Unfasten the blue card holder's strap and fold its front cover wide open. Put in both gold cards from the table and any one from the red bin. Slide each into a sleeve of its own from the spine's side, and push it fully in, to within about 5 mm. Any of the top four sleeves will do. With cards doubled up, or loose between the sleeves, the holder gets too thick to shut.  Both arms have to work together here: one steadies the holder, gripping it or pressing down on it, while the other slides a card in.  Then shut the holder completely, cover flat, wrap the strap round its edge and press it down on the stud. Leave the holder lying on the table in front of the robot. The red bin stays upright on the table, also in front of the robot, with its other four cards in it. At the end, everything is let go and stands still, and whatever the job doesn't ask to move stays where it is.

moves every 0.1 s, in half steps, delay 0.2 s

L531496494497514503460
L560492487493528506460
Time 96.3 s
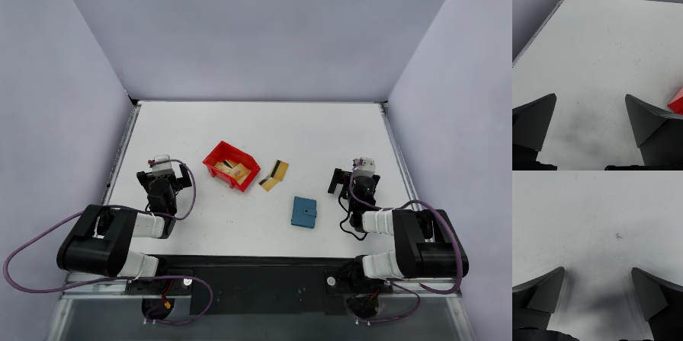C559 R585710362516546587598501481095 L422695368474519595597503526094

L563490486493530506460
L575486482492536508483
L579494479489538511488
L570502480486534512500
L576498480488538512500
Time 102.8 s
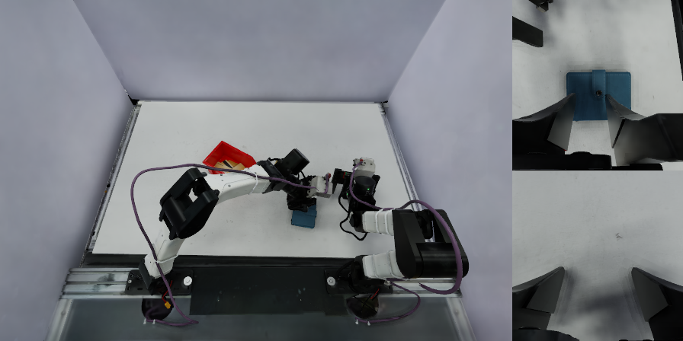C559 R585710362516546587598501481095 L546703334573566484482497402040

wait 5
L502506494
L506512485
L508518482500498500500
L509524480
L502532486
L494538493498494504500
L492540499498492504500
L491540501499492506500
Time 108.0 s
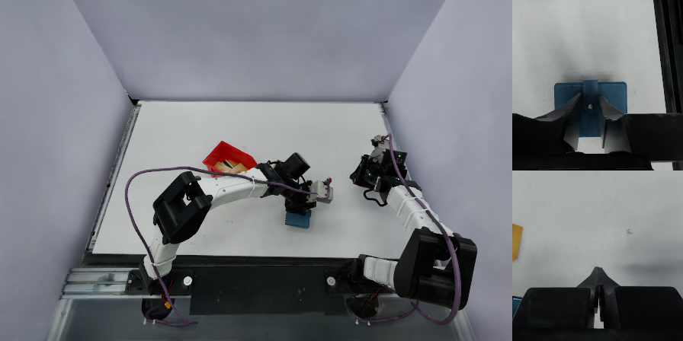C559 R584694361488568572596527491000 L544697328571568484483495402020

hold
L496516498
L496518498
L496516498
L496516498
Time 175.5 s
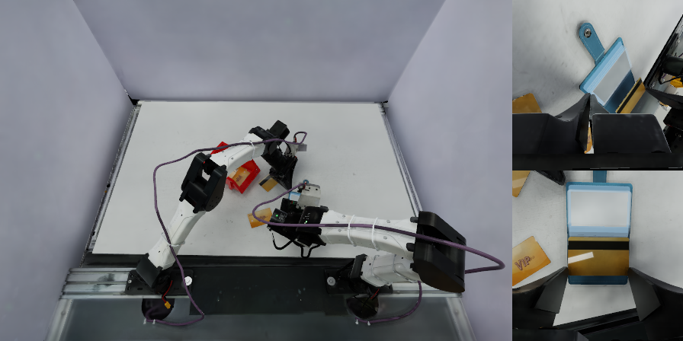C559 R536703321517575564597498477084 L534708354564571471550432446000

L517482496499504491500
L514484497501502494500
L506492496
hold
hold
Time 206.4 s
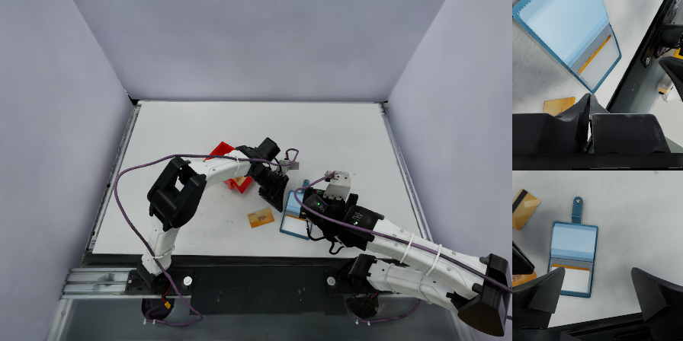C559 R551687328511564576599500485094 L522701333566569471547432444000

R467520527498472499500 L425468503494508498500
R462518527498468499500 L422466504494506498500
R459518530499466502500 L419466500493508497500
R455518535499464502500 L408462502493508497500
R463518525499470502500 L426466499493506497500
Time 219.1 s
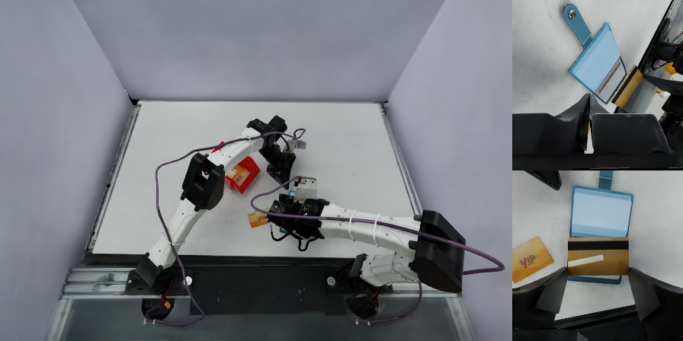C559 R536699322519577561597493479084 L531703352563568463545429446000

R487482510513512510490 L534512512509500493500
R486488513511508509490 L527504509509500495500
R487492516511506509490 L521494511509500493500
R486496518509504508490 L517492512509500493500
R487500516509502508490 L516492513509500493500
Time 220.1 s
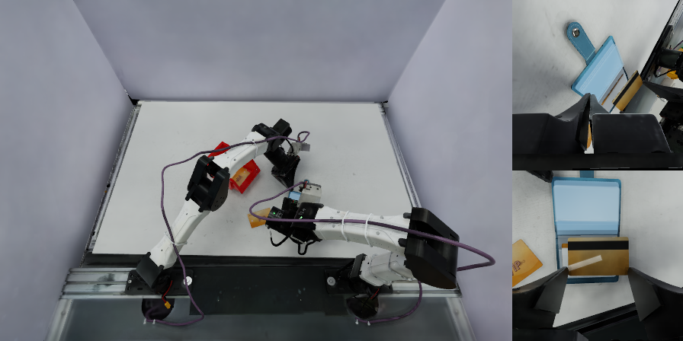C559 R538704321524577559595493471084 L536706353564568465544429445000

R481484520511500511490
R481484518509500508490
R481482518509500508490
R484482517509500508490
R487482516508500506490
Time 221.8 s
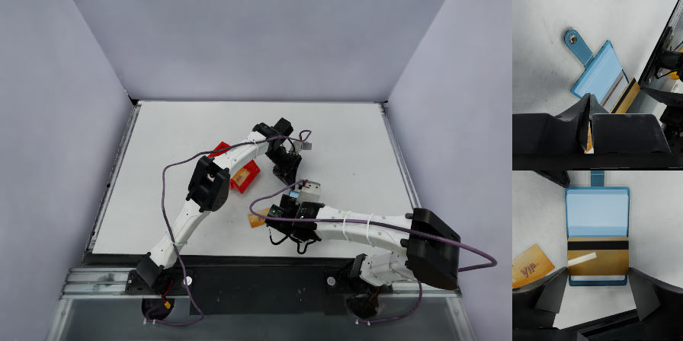C559 R535702324520575563596499471084 L536706353565568465543430443000

R504522506 L497530501
R507522503 L496528500
R508528501496500494490 L496528500
R511532500496500494490 L497528501
R513534499494500493490 L496530498
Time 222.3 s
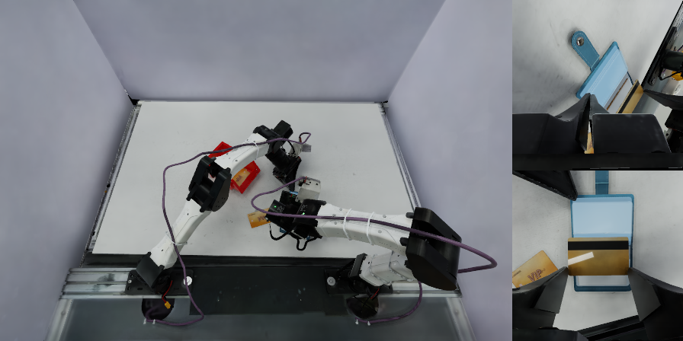C559 R534701327519574564595502470084 L537709354565568466543430443000

R514532497494500493490 L494532498
R514528493494498493490 L494532498
R511526489494498493490 L494530498
R514526488494498493490 L493526497
R512526488494500493490 L493524497
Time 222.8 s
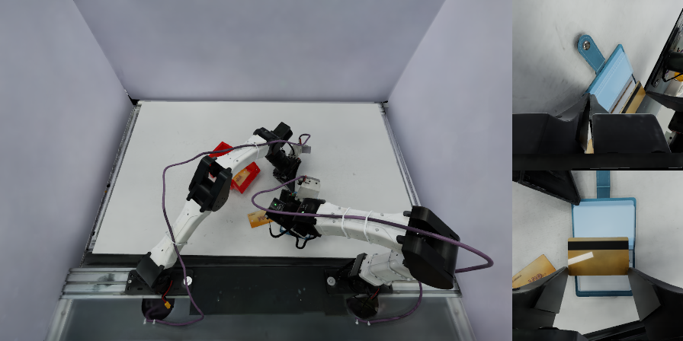C559 R534703328519574564595502470084 L537712354566567466542430442000

R514526488494500493490 L493524497
R511522489494500493490 L493524497
R506514492 L493524497
R500504496 L493524497
L491522496
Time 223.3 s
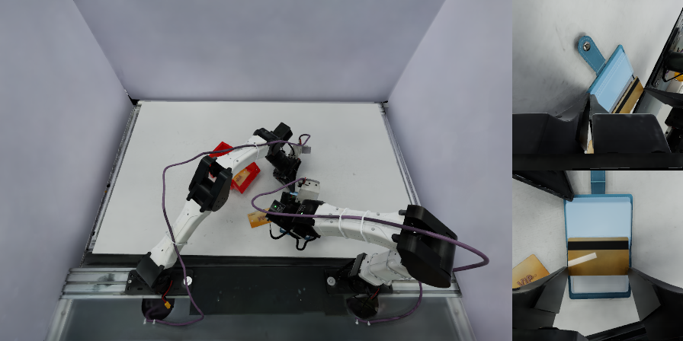C559 R536706327521575563595498470084 L537712354566567466541430442000

L490522498
L490522498499498506500
L488522497499498506500
L488522497499498506500
L487522499499498508500
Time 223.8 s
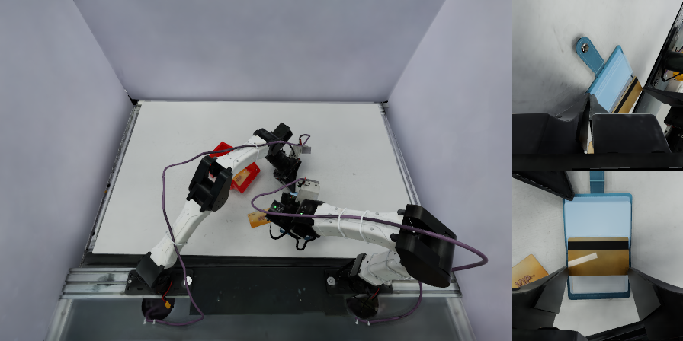C559 R536706327522575563595497470084 L538712354567565465540428443000

L487522499501498509500
L487522499500498511500
R500504496 L487522499500498511500
R499506493499498502490 L487522499500498511500
R499510493 L487522499501498509500
R499512493 L487522499501498509500
R493510497 L487522499500498511500
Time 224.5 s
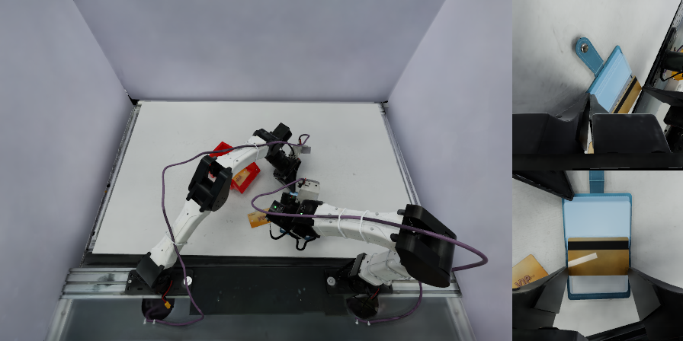C559 R537706326522575562595497470084 L538712354568565465539428443000

R489510500 L487522499500498511500
R489508500 L487522499501498509500
R492506499 L487522499500498511500
R493506497 L487522499500498511500
R494506498 L487522499500498511500
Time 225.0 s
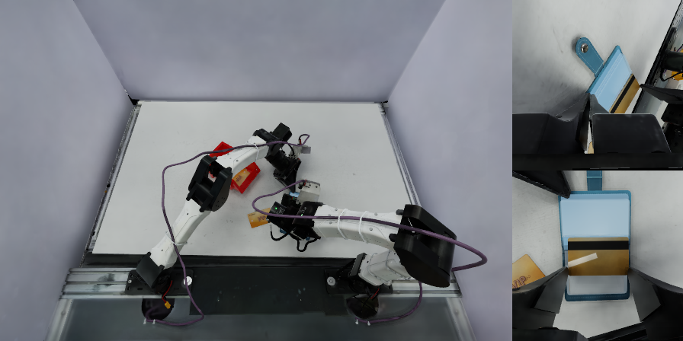C559 R537707326522575563595498470084 L538712354568565465539428443000

R494504498 L487522499501498509500
R495504496 L487522499500498511500
R497502497 L488522497500498511500
R499502497 L487522499500498511500
L487522499500498511500
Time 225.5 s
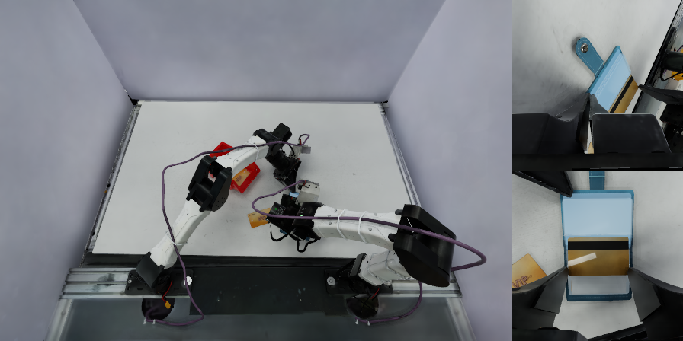C559 R536708326520575563596499471084 L538712354568565465539428443000

L487522499500498511500
R503502503 L487522499500498511500
R505500509 L487522499500498511500
R505500513501500498490 L487522499500498511500
R507500518 L487522499500498511500
R509498524 L488522497501498509500
R512498527 L488520497501498509500
R512498529502500496490 L488520497501498509500
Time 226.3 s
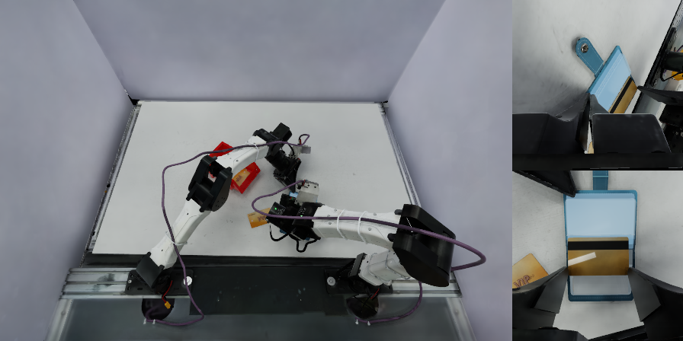C559 R536708327520575563596499471084 L538712354568565465539428443000

R511498531 L488520497501498509500
R508498523 L488520497499498508500
R507498525503498497490 L488520497499498508500
R509498525505498498490 L488520497501498509500
R507498525 L488520497501498509500
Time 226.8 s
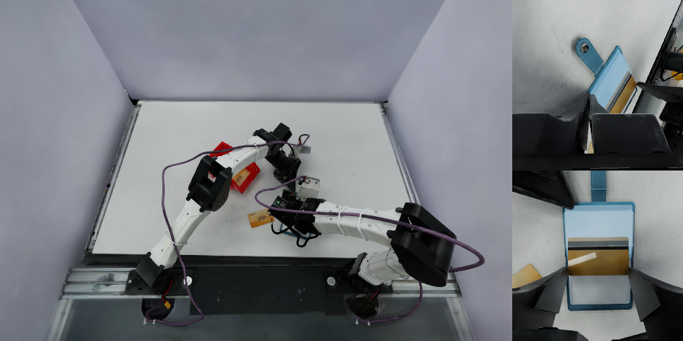C559 R537708331521575563596498471084 L538712354568565465539428443000

R508498527505500498490 L488520497501498509500
R508498527505500498490 L488520497499498508500
R509498525505500498490 L488520497499498508500
R506498522 L488520497501498509500
R504498517 L488520497501498509500
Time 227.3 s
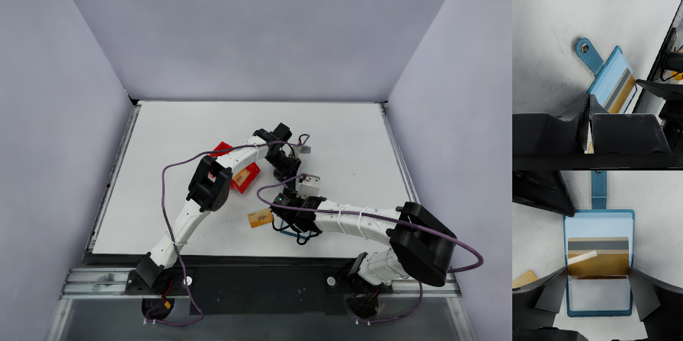C559 R538708333521574564596498471084 L538712354568565465539428443000

R504496515 L488520497499498508500
R503496512 L488520497499498508500
R503496512 L488520497501498509500
R503496512 L488520497501498509500
R502496510 L488520497499498508500
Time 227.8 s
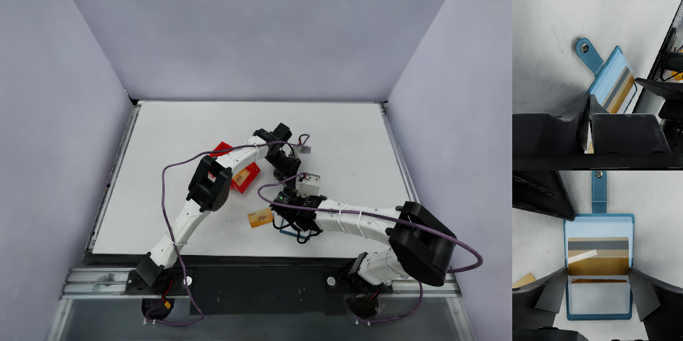C559 R538708334521573565596498472084 L538712354568565465539428443000

R502496505 L488520497499498508500
L488520497501498509500
L488520497501498509500
L488520497501498509500
L488520497499498508500
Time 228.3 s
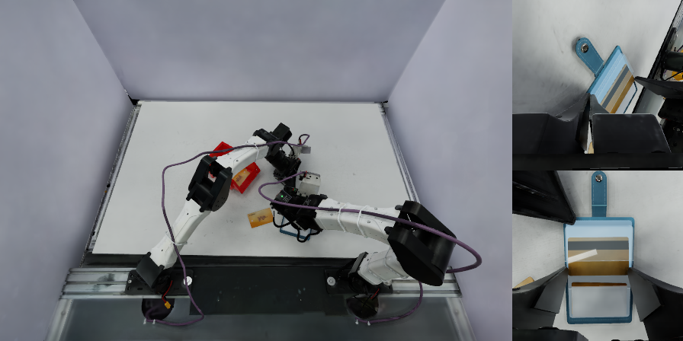C559 R539708335521573565596498471084 L538712354568565465539428443000

L488520497499498508500
L488520497501498509500
L488520497501498509500
L488520497499498508500
L488520497499498508500
L488520497501498509500
L488520497501498509500
L488520497501498509500
R503500503505500498490 L488520497499498508500
R504502506507502499490 L488520497499498508500
R504502511507502499490 L488520497501498509500
R505500513 L488520497501498509500
R504500515 L488520497501498509500
R504500515 L488520497499498508500
R503500512 L488520497499498508500
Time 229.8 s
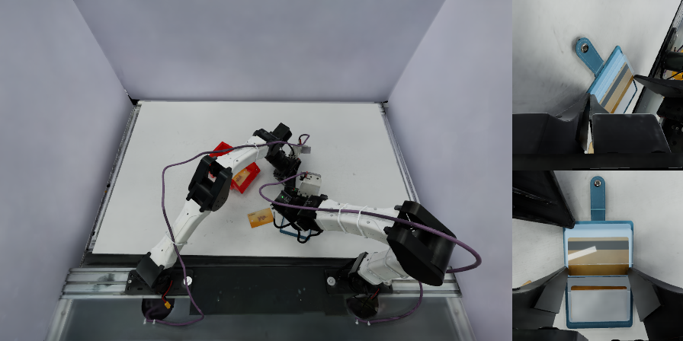C559 R539708336522571567596499471084 L538712354568565465539428443000

R501502507 L488520497501498509500
R500502504 L488520497501498509500
R501502503 L488520497501498509500
R501504503 L488520497501498509500
R501502503 L488520497499498508500
R501502503 L488520497499498508500
L488520497501498509500
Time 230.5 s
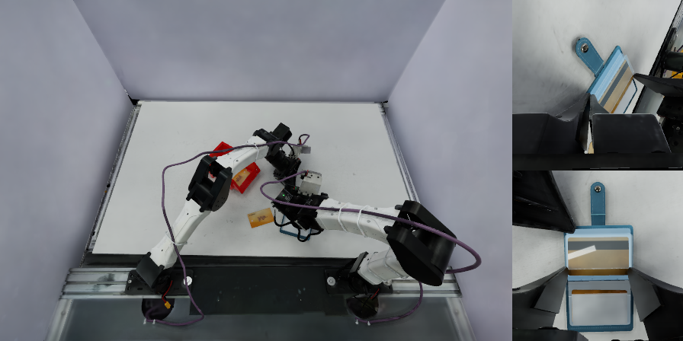C559 R540708338522570568596499471084 L538712354568565465539428443000

L488520497501498509500
L488520497501498509500
L488520497501498509500
L488520497501498509500
R502502494511500496490 L488520497501498509500
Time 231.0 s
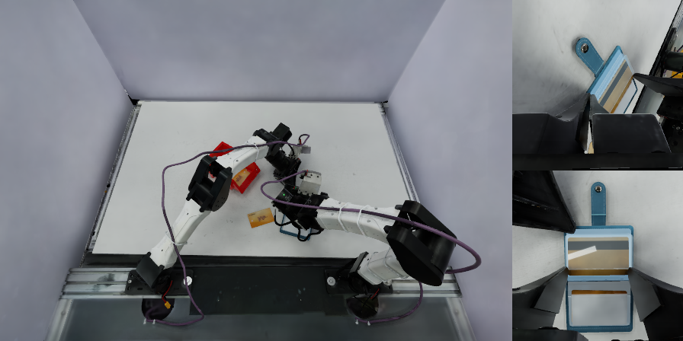C559 R540708338522570568596498471084 L538712354568565465539428443000

R505502489519500491490 L488520497499498508500
R504500486529500488490 L488506497501498509500
R504494485536502487490 L488494497501498509500
R504494485536502487490 L488482497501498509500
R504496486536502487490 L486470498499498508500
R501496487535502489490 L478464501499498508500
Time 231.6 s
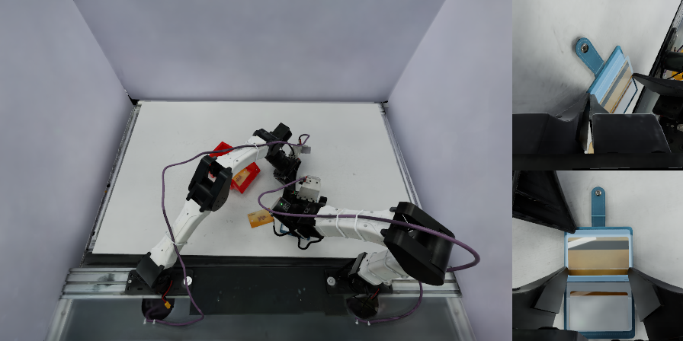C559 R539708337524558578596498471084 L538712354567565465540428443000

R498494490533502490490 L474460504
R497490492527502494490 L479456504
R498490495518502499490 L482460497
R500490496513502501490 L483462493497498492500
R500492496510502502490 L487462494499498491500
